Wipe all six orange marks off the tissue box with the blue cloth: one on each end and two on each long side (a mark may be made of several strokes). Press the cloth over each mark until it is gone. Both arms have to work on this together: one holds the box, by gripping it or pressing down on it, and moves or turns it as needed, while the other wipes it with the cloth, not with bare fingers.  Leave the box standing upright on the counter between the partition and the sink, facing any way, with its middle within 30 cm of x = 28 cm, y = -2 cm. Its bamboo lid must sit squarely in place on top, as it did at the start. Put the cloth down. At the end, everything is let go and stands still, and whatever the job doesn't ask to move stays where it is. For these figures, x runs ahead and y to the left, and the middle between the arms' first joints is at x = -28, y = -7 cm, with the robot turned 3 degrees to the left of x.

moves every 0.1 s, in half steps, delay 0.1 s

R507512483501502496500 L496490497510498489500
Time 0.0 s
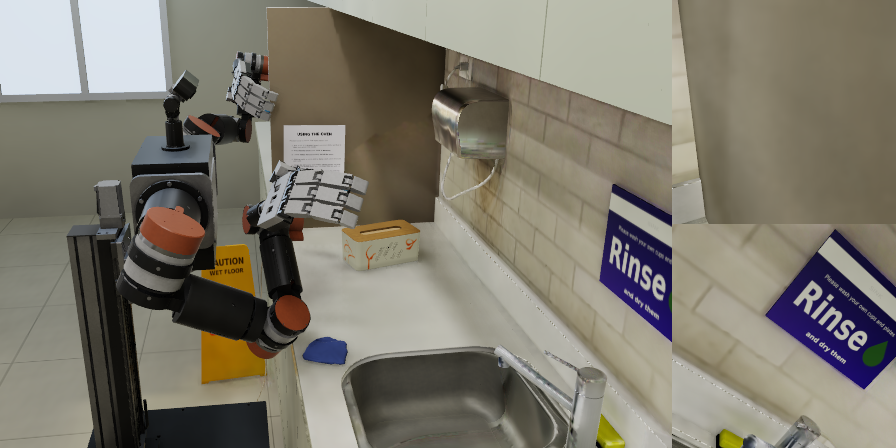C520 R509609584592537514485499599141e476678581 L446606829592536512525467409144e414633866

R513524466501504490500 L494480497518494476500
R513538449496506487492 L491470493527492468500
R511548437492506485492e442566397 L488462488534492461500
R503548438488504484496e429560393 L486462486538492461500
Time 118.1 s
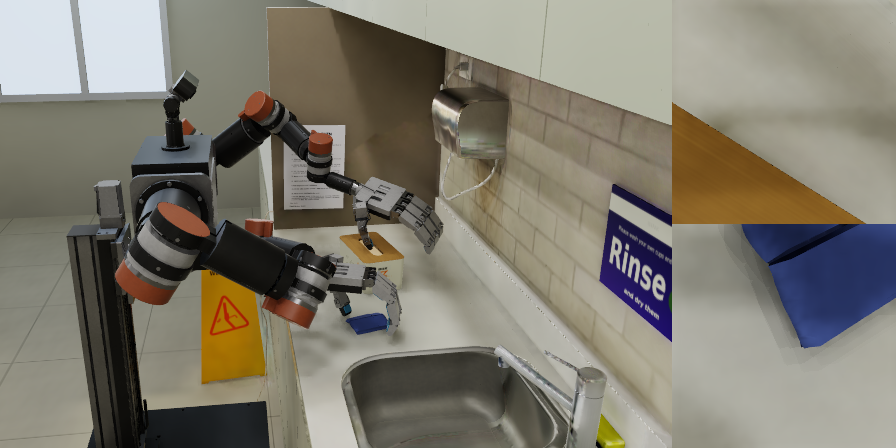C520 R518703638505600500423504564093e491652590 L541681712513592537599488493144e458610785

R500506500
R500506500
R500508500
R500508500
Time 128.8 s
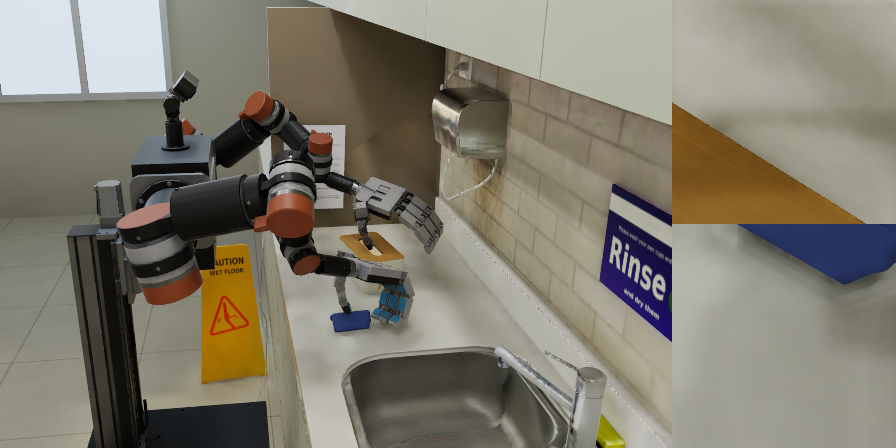C520 R519700636479596483403477492054e482593571 L541681712513592537599488493144e458610785

R496508501500500500493
R498508500
R496508499500500500493
R496506499500500500493
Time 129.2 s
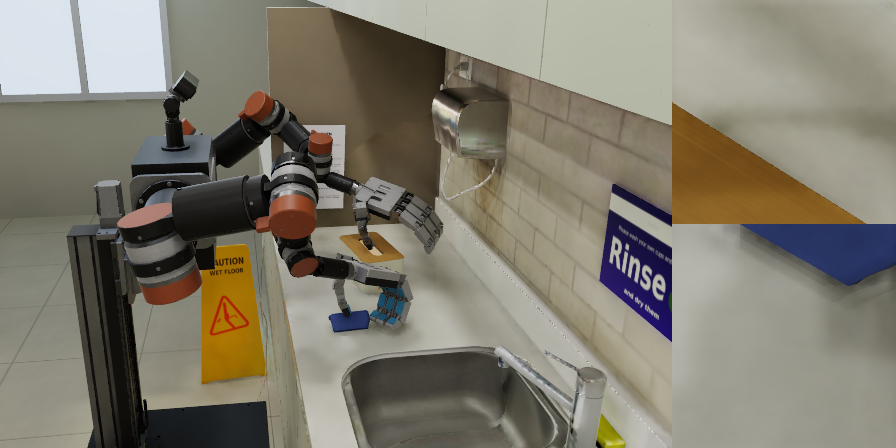C520 R518701636479596483403477492043e483594572 L541681712513592537599488493144e458610785

R496506499
R496504499
R496504499
R496504499500500500492
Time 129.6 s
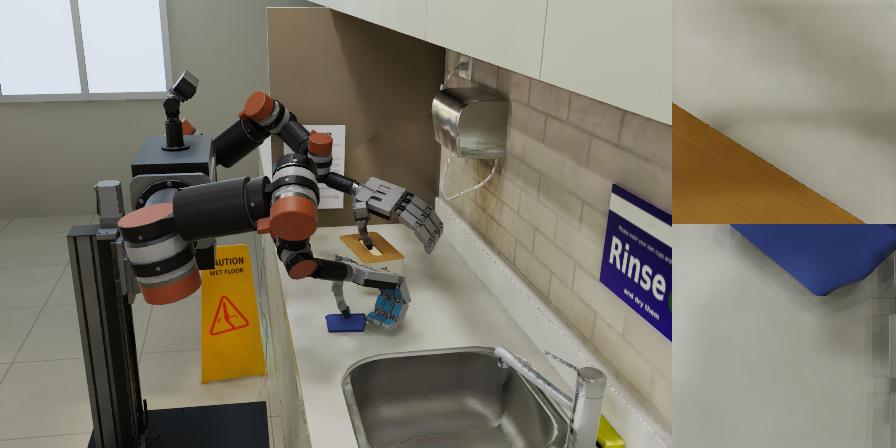C520 R518702636479596483403477492037e484595572 L541681712513592537599488493144e458610785

R498504500500500500492
R498504502
R498504502
R496504499
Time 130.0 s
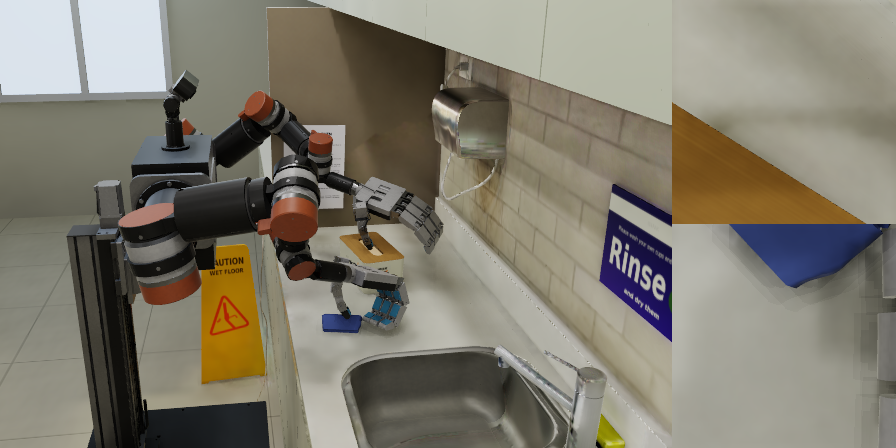C520 R517703636479596483403477492028e484596572 L541681712513592537599488493144e458610785

R496504499
R498504500
R498504500
R496504499
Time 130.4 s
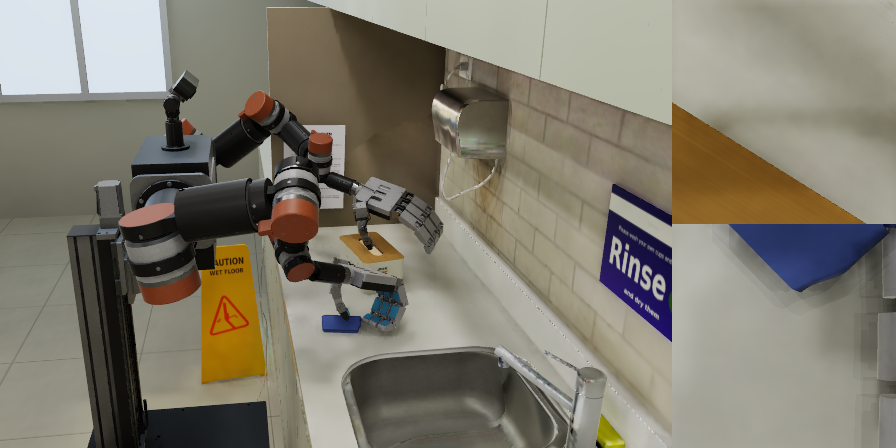C520 R517704636479596483403477492028e484596573 L541681712513592537599488493144e458610785

R496502499
hold
hold
hold
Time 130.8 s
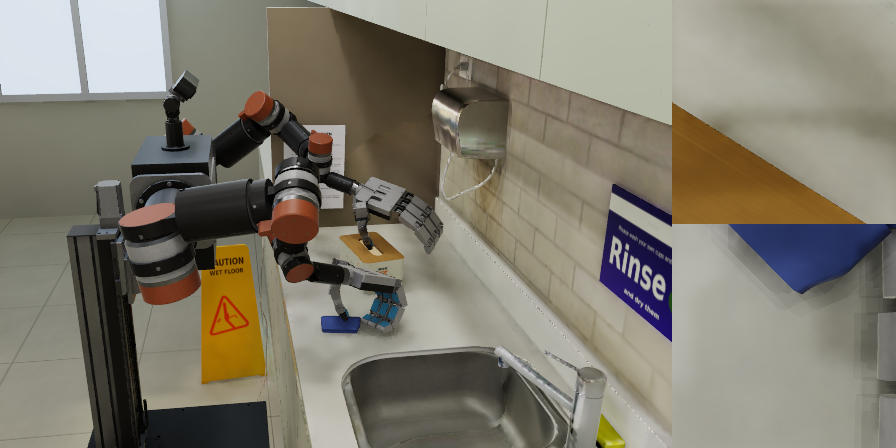C520 R516704636479596483403477492028e485597572 L541681712513592537599488493144e458610785

hold
R496500497503496496500
R495498495507492493500
R495500493505494495500
R495502493505496495509
R495502493507494493509
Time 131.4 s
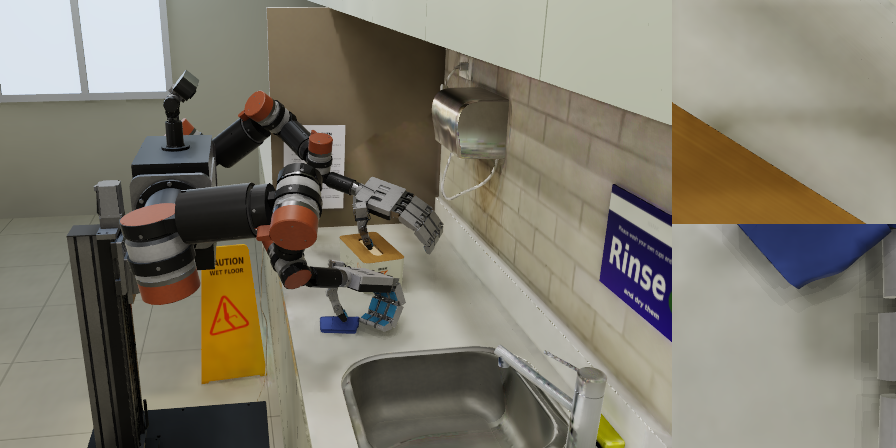C520 R515704635485598486402483486033e486600569 L541681712513592537599488493144e458610785

R493504491507494493500
R495504493507494493500
R497504495505496497500
R498504498503498496500
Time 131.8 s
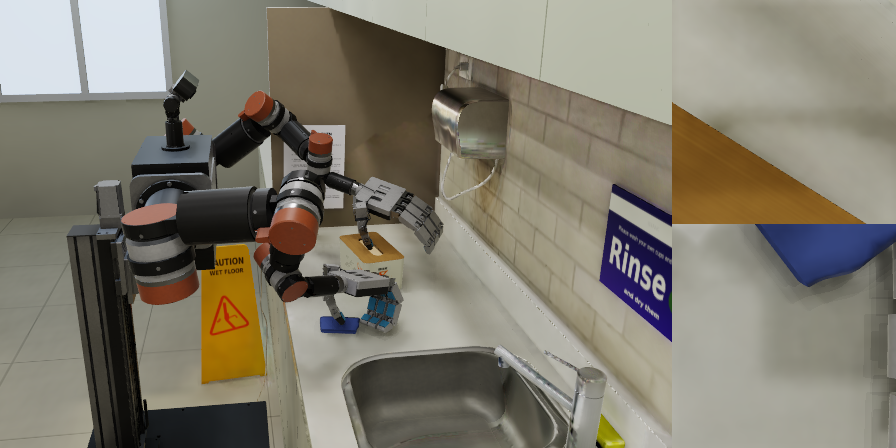C520 R514704634489599490402488481036e487602569 L541681712513592537599488493144e458610785

R498504500505498495500
R496506499503498494500
R498506498503498496500
R498504498505498497500e506514503
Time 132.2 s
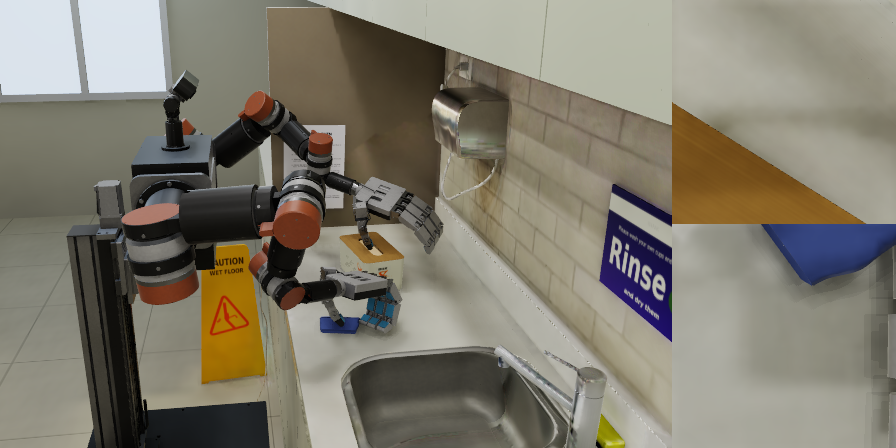C520 R514705634493600493402492479036e487604574 L541681712513592537599488493144e458610785

R498504498
R498506500
R500504500
R498504500500500498496
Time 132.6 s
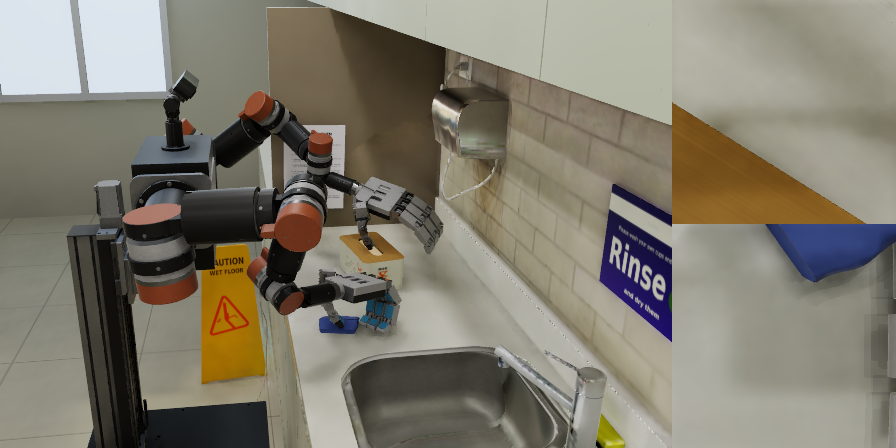C520 R514706633494600495402493479036e488606575 L541681712513592537599488493144e458610785

R498502500e502506500
R496504499500498500493
R496502499
R496502499
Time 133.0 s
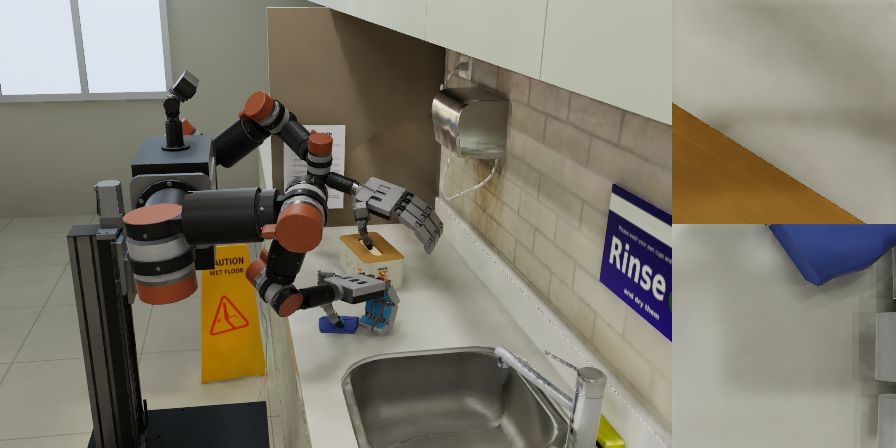C520 R513706633495600496402494479028e488606576 L541681712513592537599488493144e458610785

hold
hold
hold
hold
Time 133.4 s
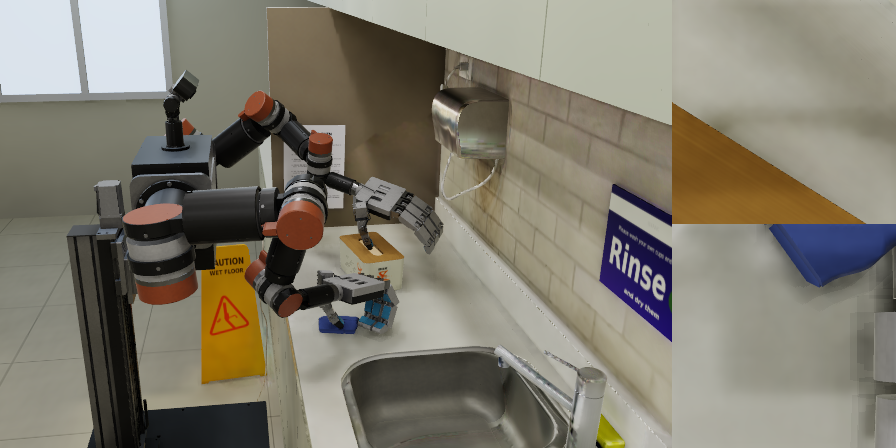C520 R513706633495600495402495479028e488606578 L541681712513592537599488493144e458610785

hold
R498502500
R496502499500500500492
R494504499500500500491e496500530
R496504499
hold
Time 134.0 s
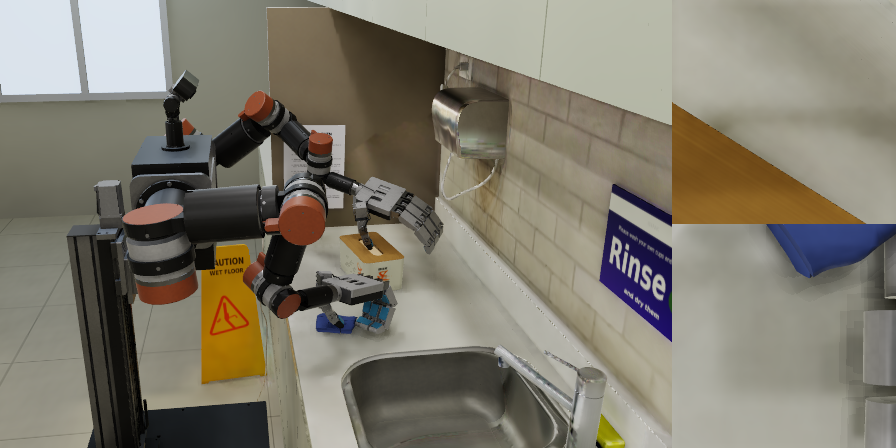C520 R512707633496600495402495479020e488607581 L541681712513592537599488493144e458610785

hold
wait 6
R502500500502498498500
hold
R502502500505500495500e513524468
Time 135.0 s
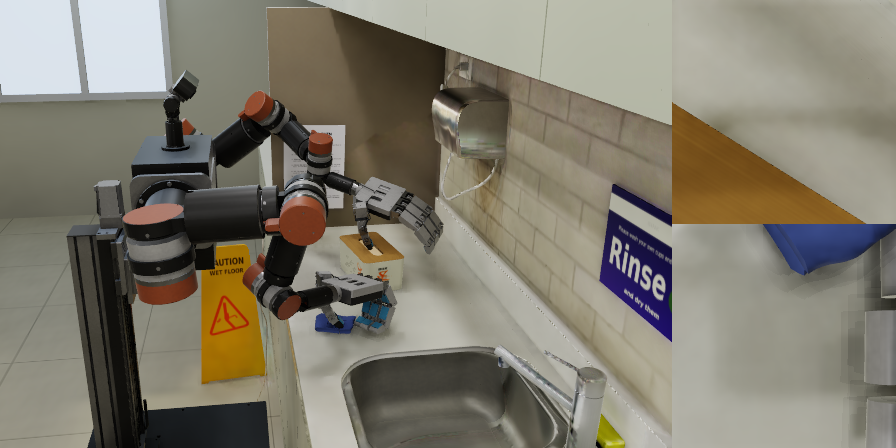C520 R512707633496600496403495478020e488608580 L541681712513592537599488493144e458610785

R502500500512498490500e518542458
R500500498516498488500
R498500498514498486500
R496502497516496484500
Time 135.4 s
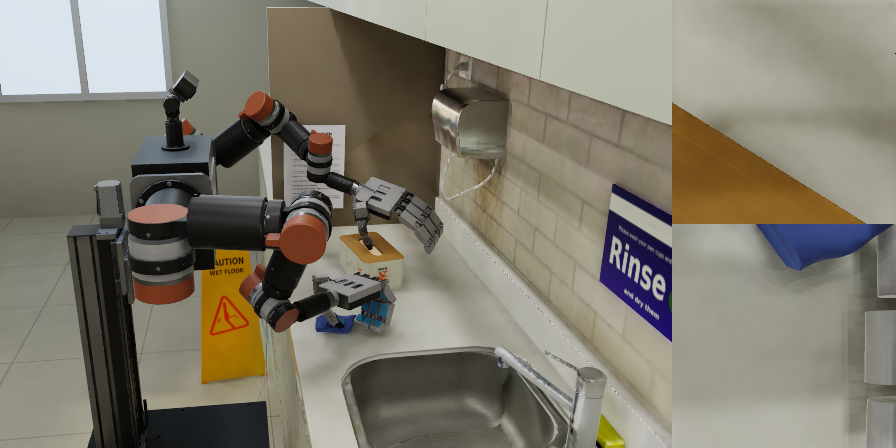C520 R513706634507600507403508476019e491617574 L541681712513592537599488493144e458610785

R498502498516496484500e511560465
R498502498514498488500e507552465
R498502498514500490500
R498502498507500495500
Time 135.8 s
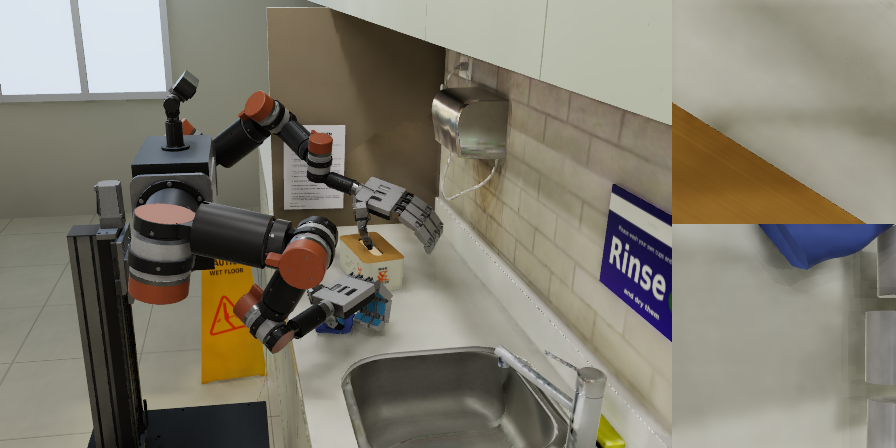C520 R513705634517597519405522476019e493627570 L541681712513592537599488493144e458610785

hold
hold
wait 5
R500498500
R502496500
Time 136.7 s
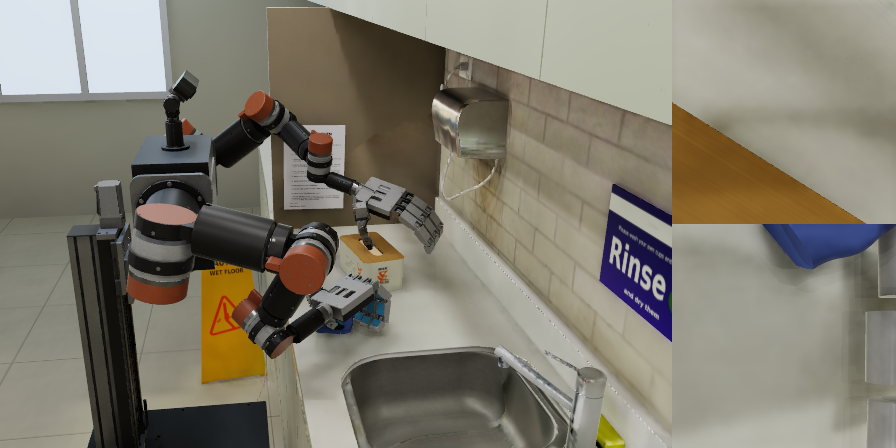C520 R512706634517597519405522476018e493629570 L541681712513592537599488493144e458610785

hold
hold
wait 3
R498502500502500498500
R498502500505500497500
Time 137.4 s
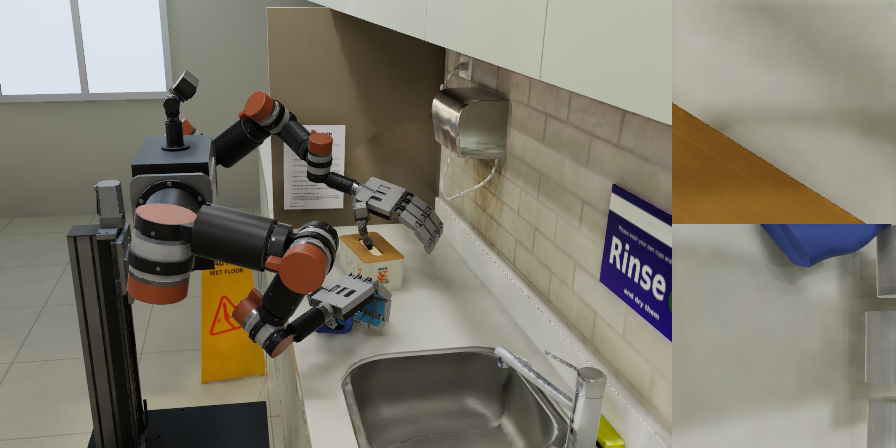C520 R513705634518596520405522476018e493629570 L541681712513592537599488493144e458610785

R498504500
R498504500503500496500
R498504500500500500495
R496506499495500505495
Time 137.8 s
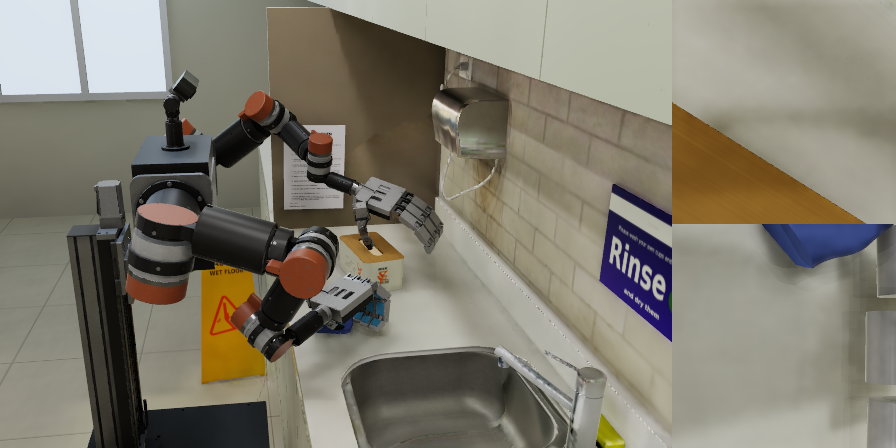C520 R512706634518596521406523476016e493630570 L541681712513592537599488493144e458610785

R498504500489502508500
R498504500484504514500
R500500500484502514500
R500500502484500514500
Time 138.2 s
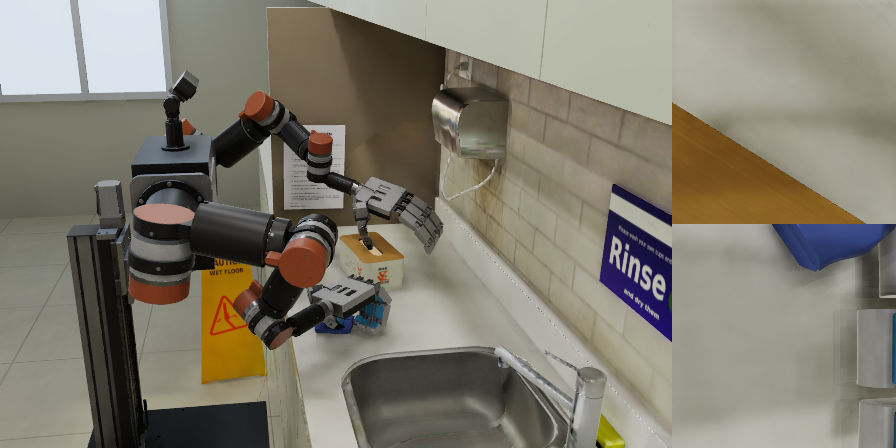C520 R512707633509599510404511476014e492622573 L541681712513592537599488493144e458610785

R500500500486502514500
R500498500486504514500
R500500502489500506500
hold
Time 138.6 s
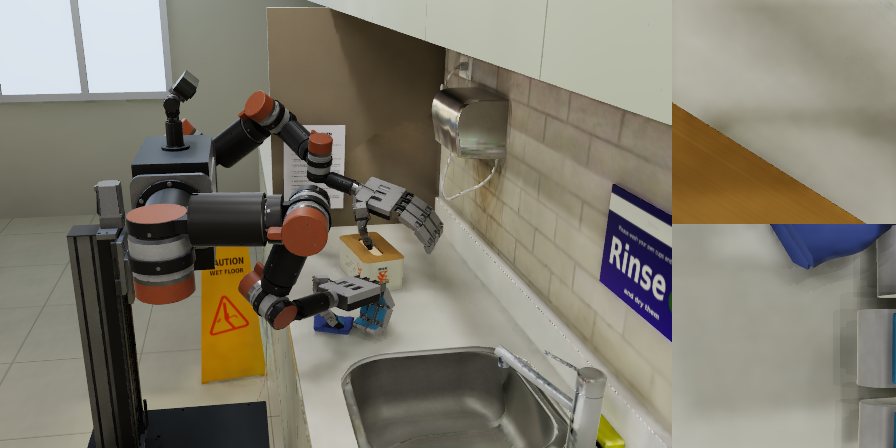C520 R512707633500600500403500477014e489612580 L541681712513592537599488493144e458610785

hold
hold
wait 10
R500500500500500500494
R500502500500500500494
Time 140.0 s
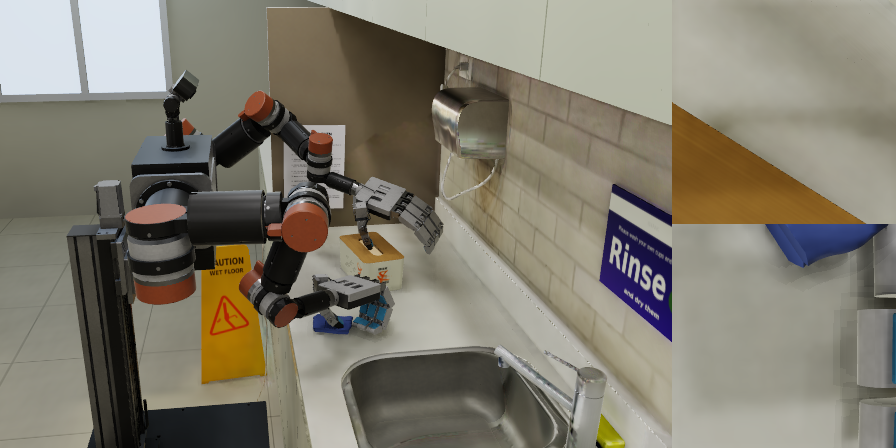C520 R512707633500600500403499477008e489611581 L541681712513592537599488493144e458610785

R500502500500500500494
R500502500500500500494e505506482
Re505506482
hold
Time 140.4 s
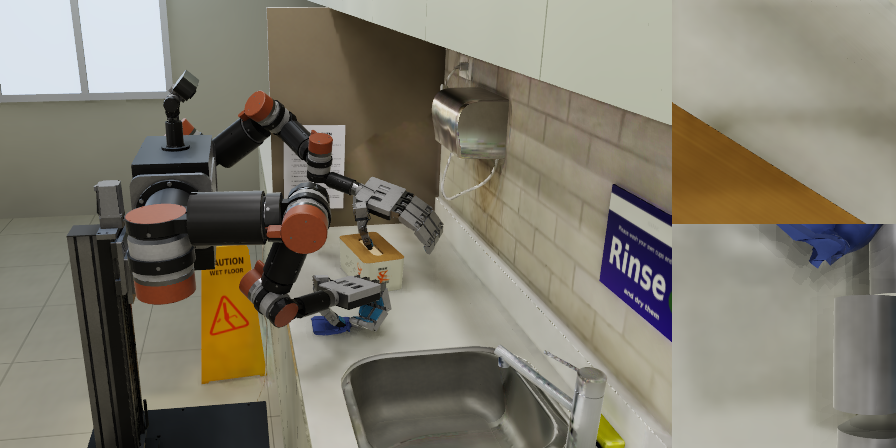C520 R512708633499600500403499477000e489611580 L541681712513592537599488493144e458610785

hold
hold
hold
hold
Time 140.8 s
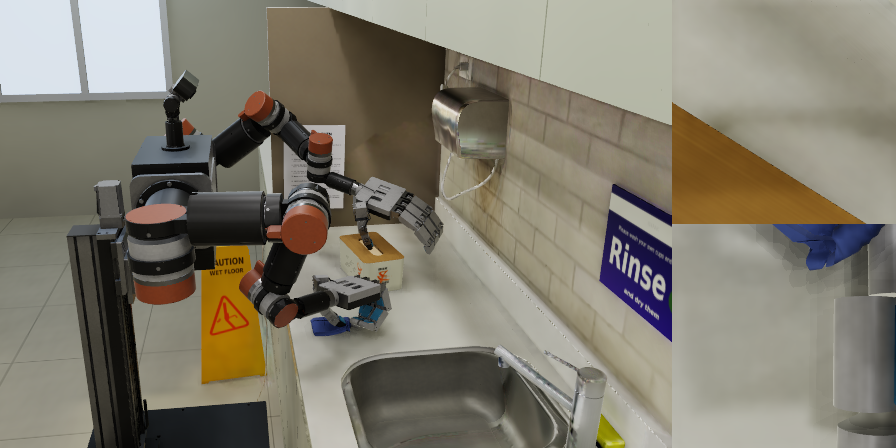C520 R512708633499600500403499477000e489611580 L541681712513592537599488493144e458610785

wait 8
R500496500
R500494500
R500492500
R500490500
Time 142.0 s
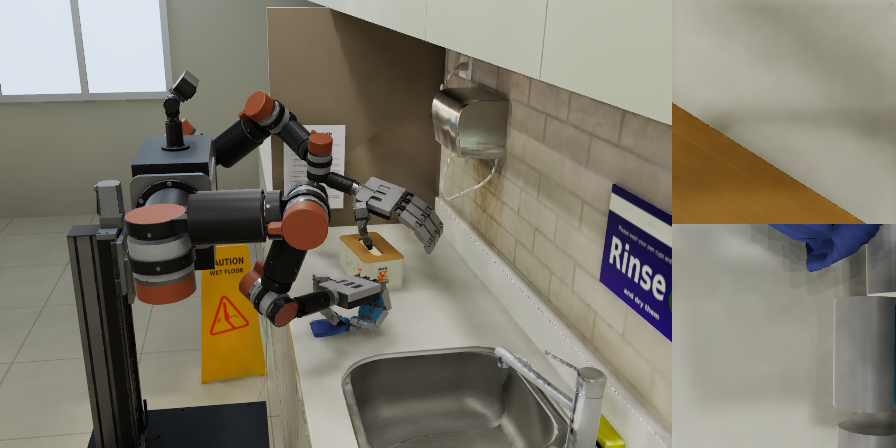C520 R512707633499600500403499478000e488611583 L541681712513592537599488493144e458610785

R500494502
hold
hold
hold
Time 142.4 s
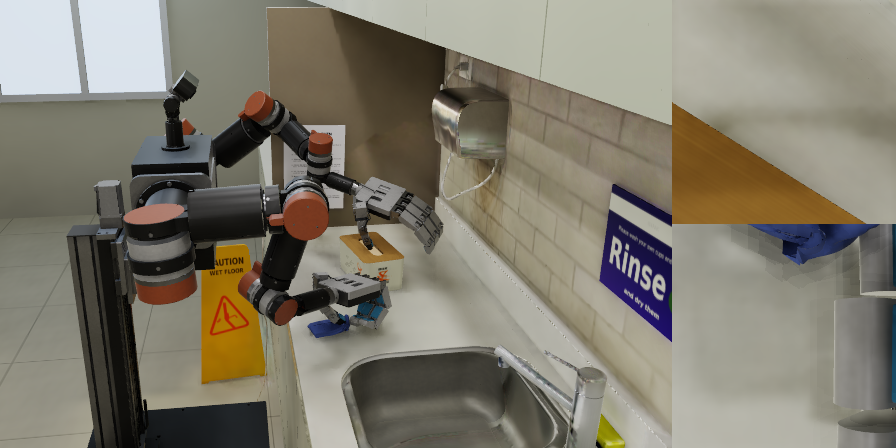C520 R511706633499600499403499477000e487610587 L541681712513592537599488493144e458610785

hold
R501494506500490498500
R503488510498478498500
R506482517499466496500e500474443
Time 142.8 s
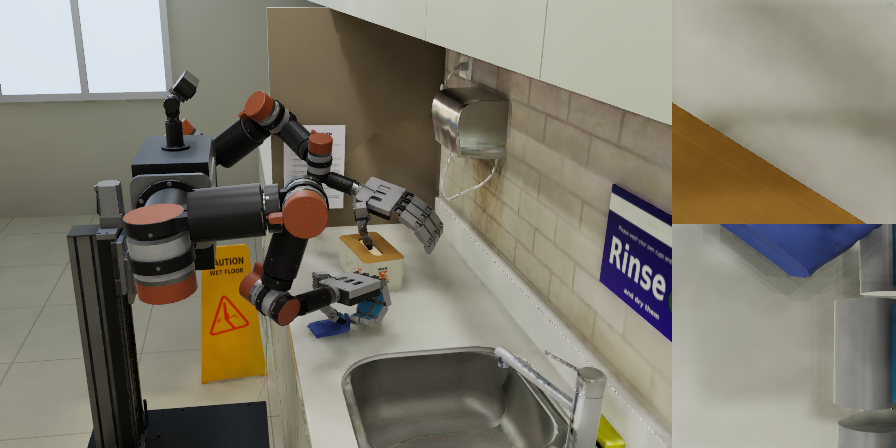C520 R511705634500600499405500469000e487608584 L541681712513592537599488493144e458610785

R507476523499458492500e505478410
R507472521502460488500
R505474523504460486500
R500478524504462484500e506516416
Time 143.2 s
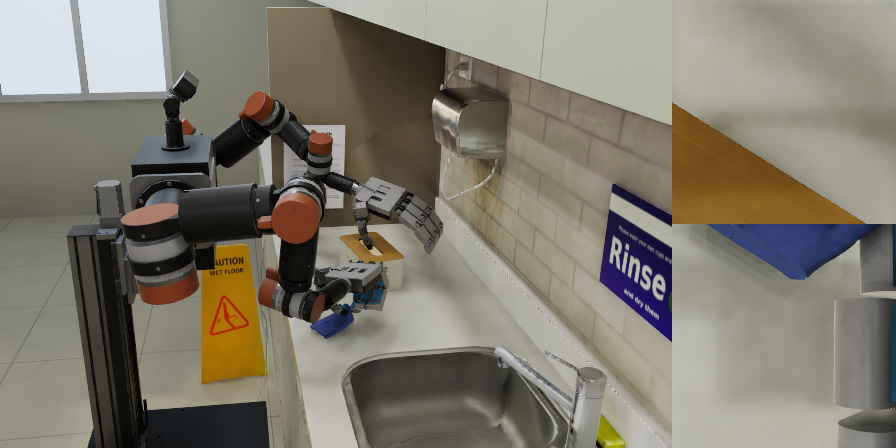C520 R511700640508600501421507439000e487605571 L541681712513592537599488493144e458610785

R500478524507468483500e506522430
R492482525505472480500
R490482525505474477500
R492490515504484486500
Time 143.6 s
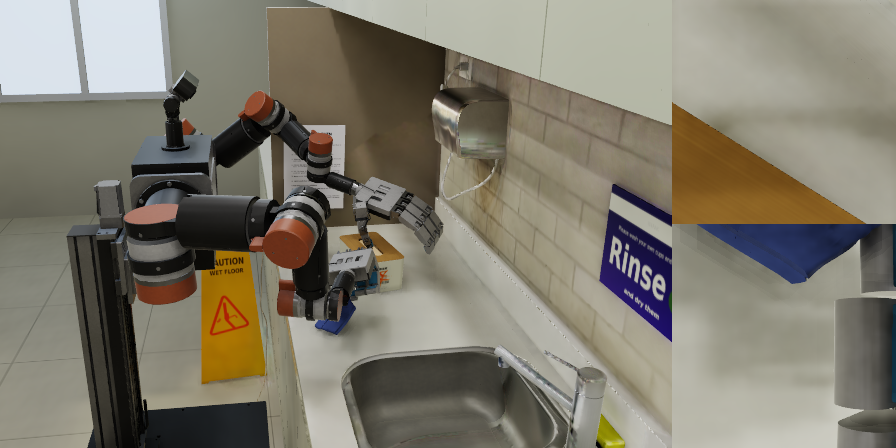C520 R510695646523597509439521424000e488608561 L541681712513592537599488493144e458610785

R497500504e501506492
hold
hold
hold
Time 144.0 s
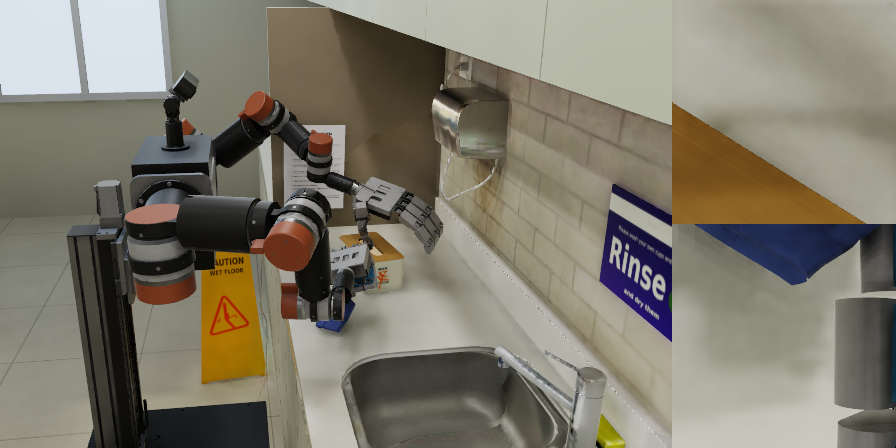C520 R510695647524597510441522423000e489609561 L541681712513592537599488493144e458609785

hold
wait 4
R492494513502490488500 L496496499
R484488526501478476500 L492494499
R480488529500476472500 L490496501
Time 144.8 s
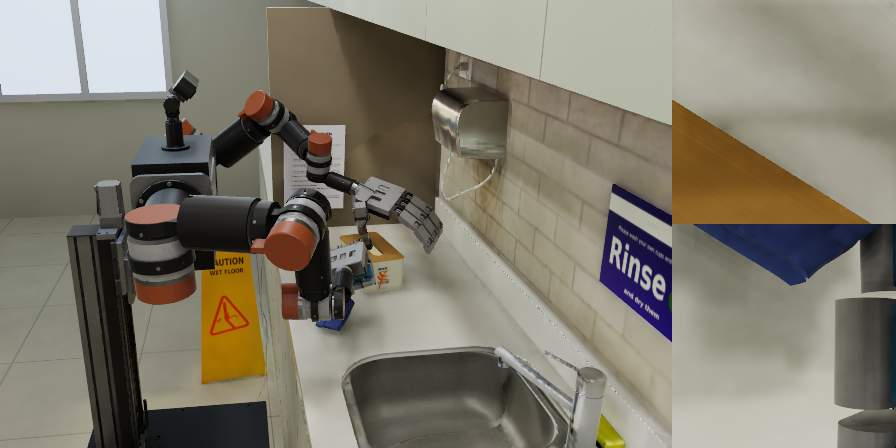C520 R508694649531594512449528418000e489609562 L540680711513592537599488493144e458609786

R480488529500476470500 L486498500
R477488531500476472500e500494514 L484498500
R477490531498474471500e498492516 L482500499
R479490533496474471500 L482500499500498498500
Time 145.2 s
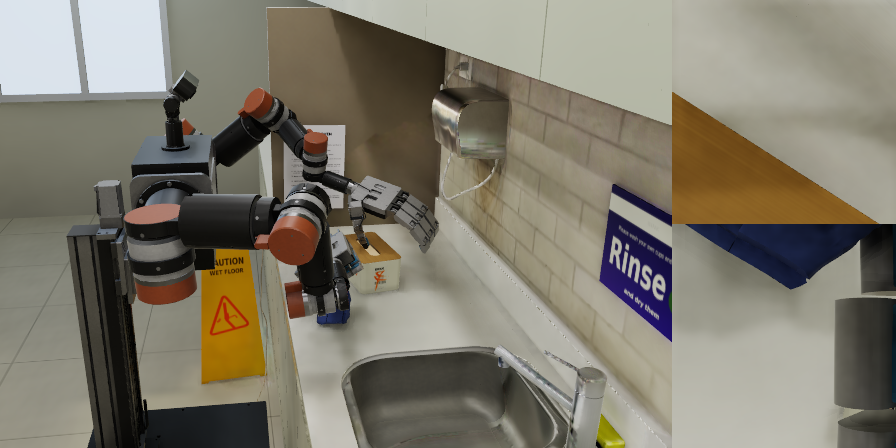C520 R503692656549585520473536411000e488607567 L537680712513592537599488493143e458608787

R481492534494474471500 L482498499
R481494534492472471500 L482498499
R481494536492472471500 L482500501e493482493
R480494538492474471500 L482500499e491480491
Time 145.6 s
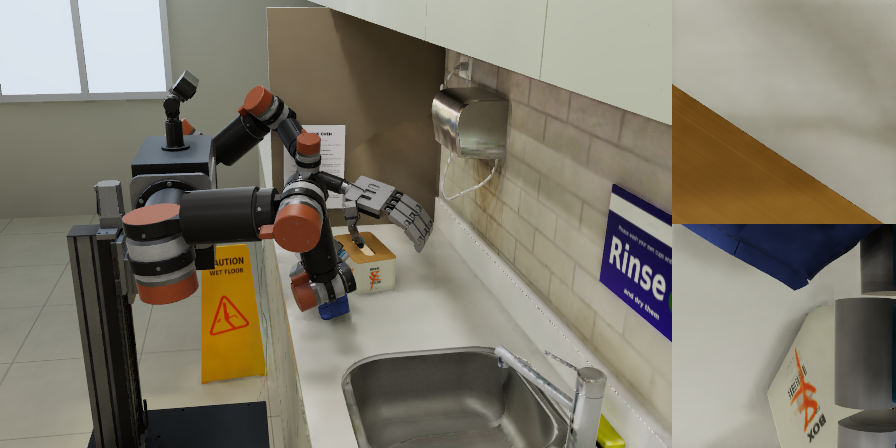C520 R499690663562573527501534406000e487603575 L533680712513592537599488494143e457606787

R480496538492476471500 L484498502502498500500
R480496540492478469500 L482498499
R482498540492480469500 L482498499
R480498542491484466500 L482500501
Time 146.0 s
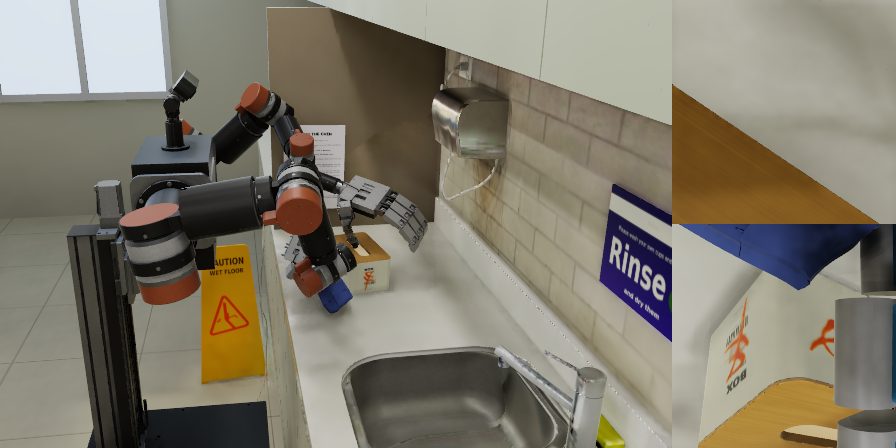C520 R495690672573559535524526406000e483598585 L529680712513592538599488495143e456603786

R478500543491488464500 L482500501
R474500543491492462500e475472533 L484500500500498500500e492486489
R473502545492496460500e475474533 L484498500e492484487
R474500541491500466500 L488498500
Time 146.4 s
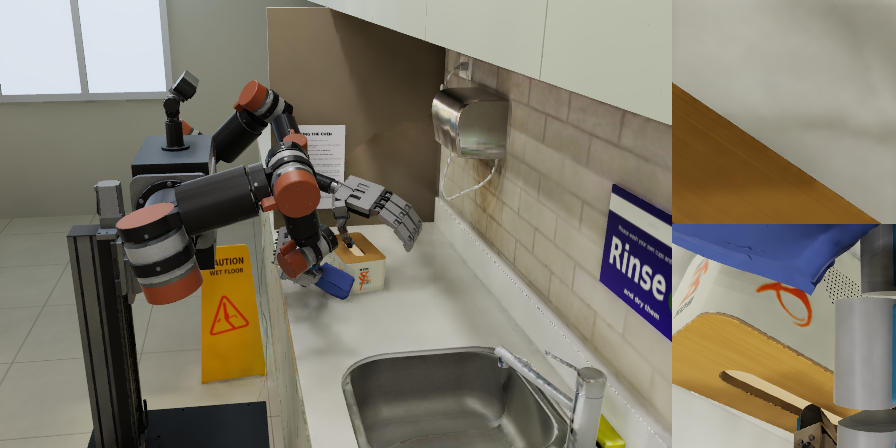C520 R491690681585537536535510407000e477592594 L525679712513592538599488496143e455601786

R474502537490502468500 L490500499
R480502529494502475500 L498500502
R481502521494502483500e484494528 L504500503
R490502513496500489500e497500510 L504500501
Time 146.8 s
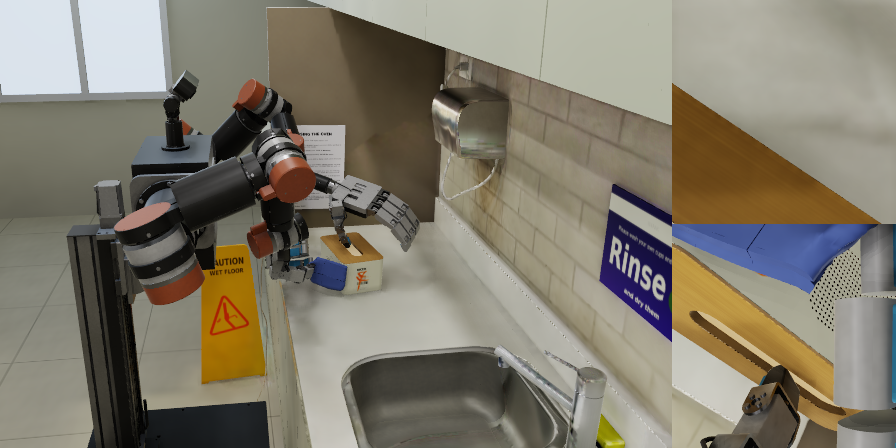C520 R487690687592521533534497406000e472589601 L524679712513592538599488496143e455600785

R493502503 Le497496492
hold
hold
hold
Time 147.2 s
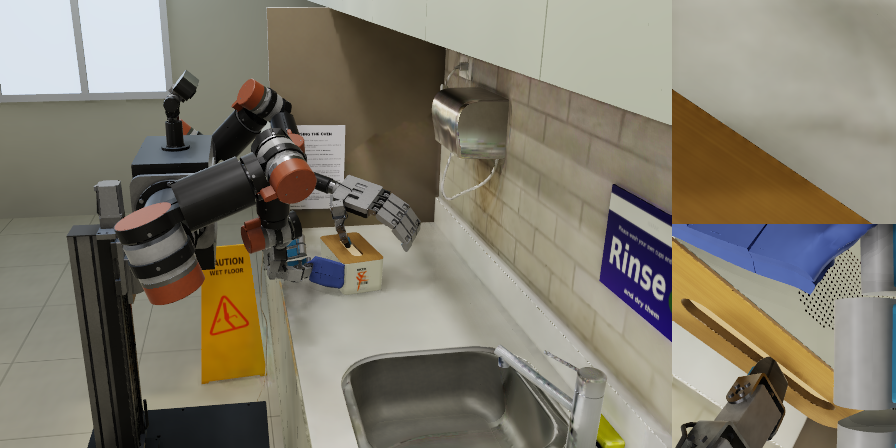C520 R486691688592521533535497406000e472589602 L525679712513592538599488496143e454600785

hold
hold
R504502501502500498500 L502504500
R510506501505500495500 L502506502
R512512500505502491500 L502506502
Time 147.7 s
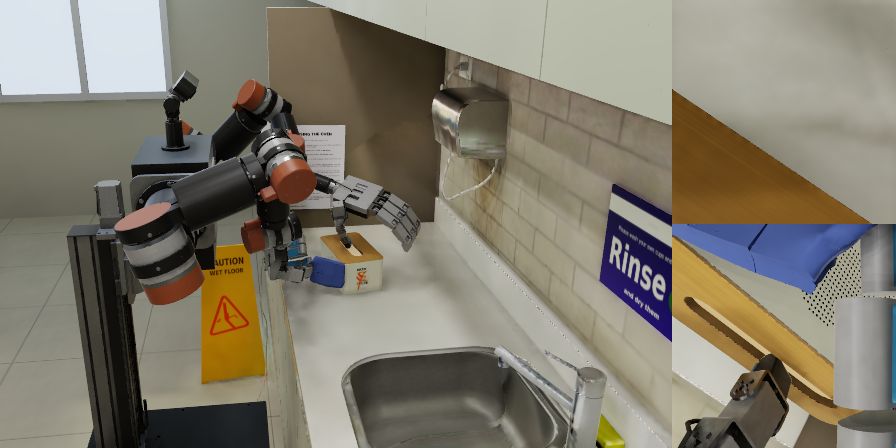C520 R487691688592518534535498406000e472590603 L525680712513592538599488496143e455600785

R512514500505502491500 L502506500
R508510499503502494500e517520494 L502506500
R510508499503500494500e522520489 L502506500
R510508501505500495500 L502506500
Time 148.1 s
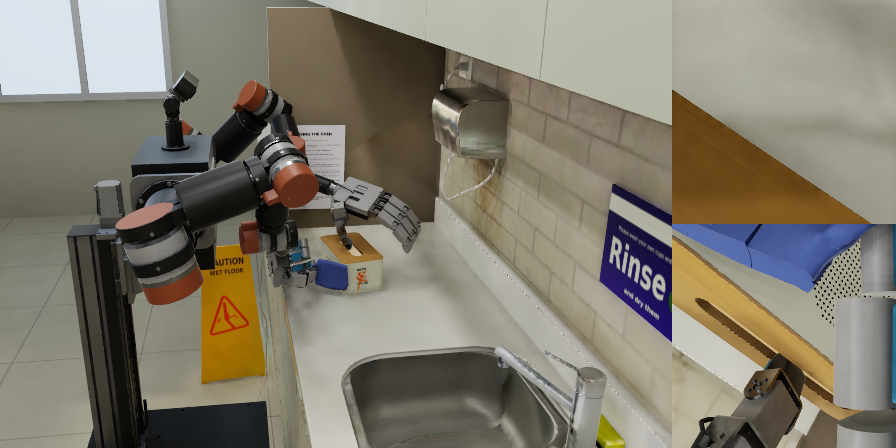C520 R490693688594511534534499406000e473593605 L526681712513592538599488496143e455601785

R510510499505502493500 L500506500
R506508501
R506506501500500498500e520516485 L500504500
R510504501501500496500e525518479
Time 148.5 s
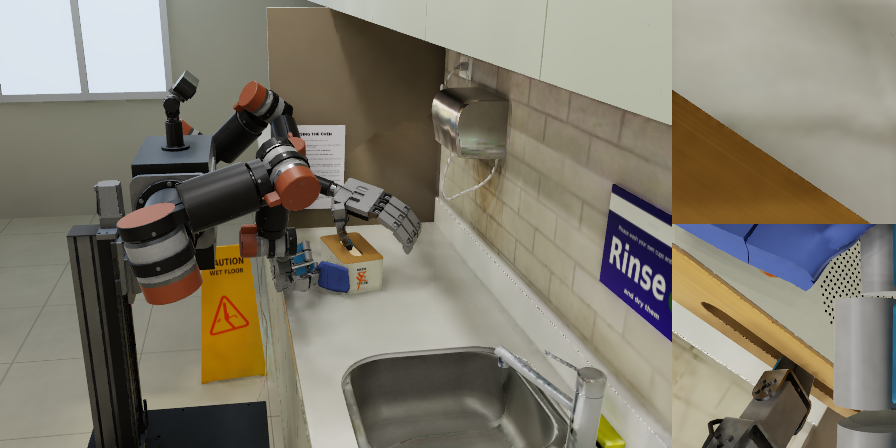C520 R492695688594506534534499406000e474595605 L526682713513592538599488496143e455602785

R510504501 L500504500
R508504503502500498500
R506502503 L500502500
R504502501
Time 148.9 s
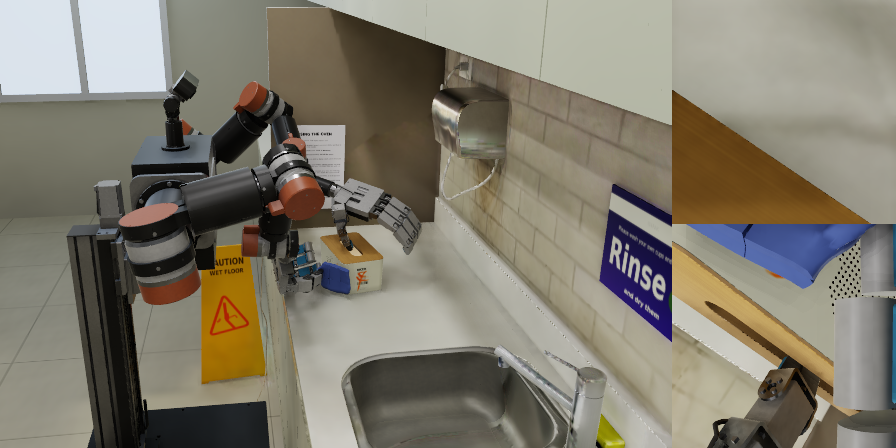C520 R493695689594504533533500406000e477598603 L526682713513592538599488496142e455602785

R504502501500500498500 L500502500
R506502503e514514488
R504502503e519516483 L500504500
R504500501502502500500
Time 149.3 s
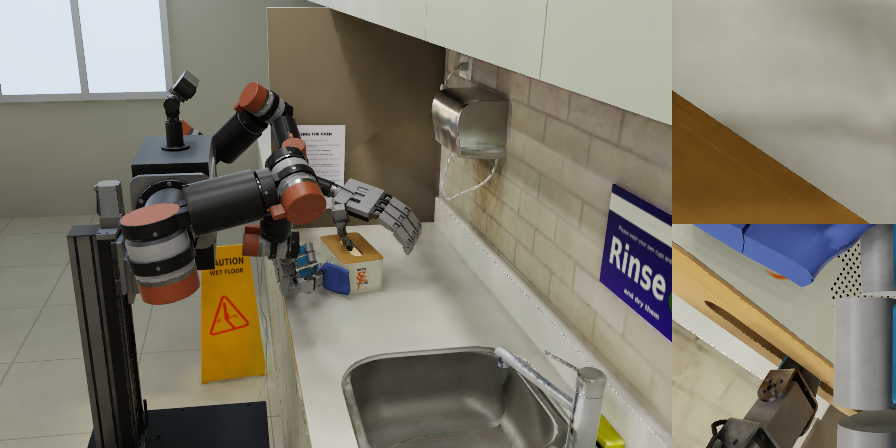C520 R494696689594503533533500406000e479599602 L526682713513592538599488496142e455602785

R506500501
R504502503500500498500
R504502503
Re512512488
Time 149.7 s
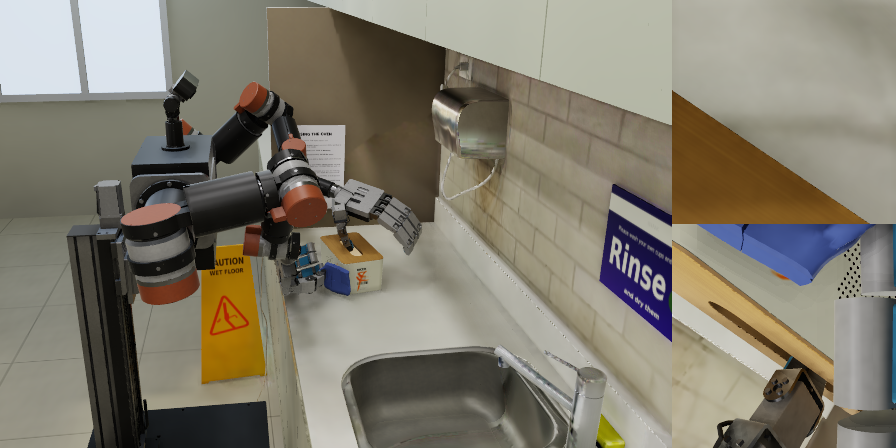C520 R495696689594502533533500406000e480600601 L526682713513592538599488496142e456603785

R504500501e514512486
R504502501502500500500
R504502503 L500502500
R504502501
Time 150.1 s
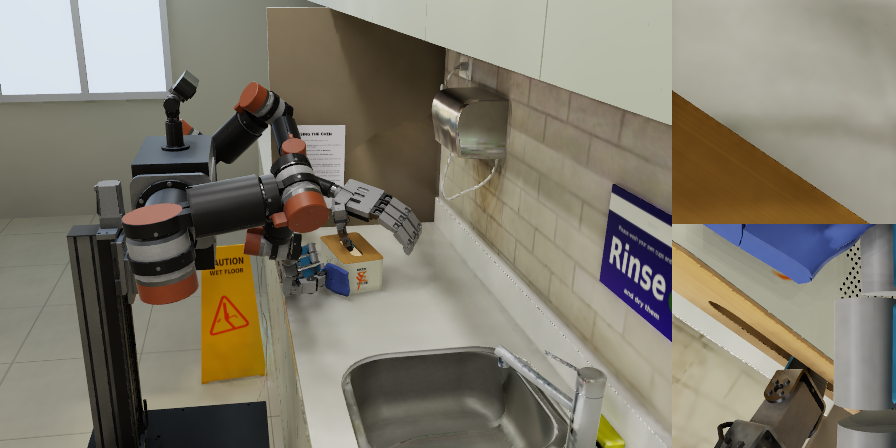C520 R496696690594501533533501406000e481602600 L526683713513592538599488496142e456603785

R506500501500500498500 L500504500
hold
hold
Re507506493
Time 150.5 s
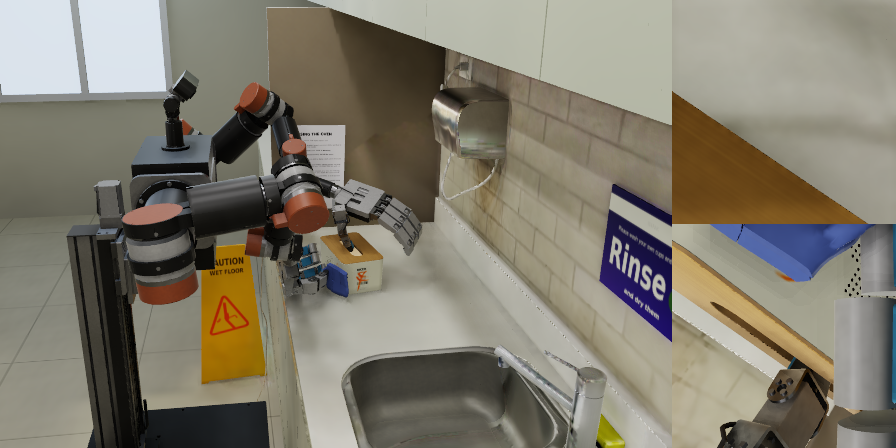C520 R497696690594500533533500406000e482602600 L526683713513592538599488496142e456603785

Re507506493
hold
hold
hold
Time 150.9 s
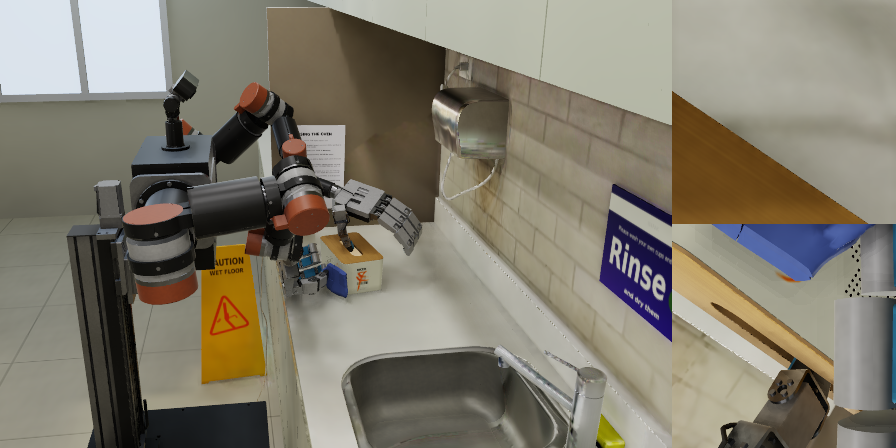C520 R497696690594500533533501406000e482603599 L526683713513592538599488496142e456603785

hold
hold
hold
hold
